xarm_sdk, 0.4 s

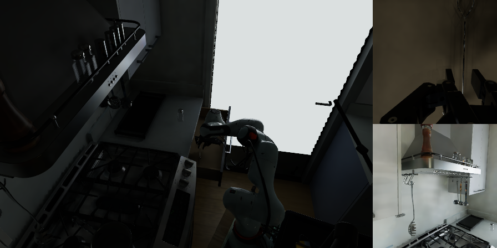R 506 -515 -144, 20 12 -97, 85 47 23, 30. Camera -52 642 1205, 38 -65 -66, -86 -51 0
arm.set_servo_cartesian([506.0, -515.5, -143.9, 166.5, -0.7, 118.7])
arm.set_gripper_position(292)

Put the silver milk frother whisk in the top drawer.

arm.set_servo_cartesian([509.5, -509.9, -143.3, 164.1, -0.1, 119.2])
arm.set_gripper_position(294)
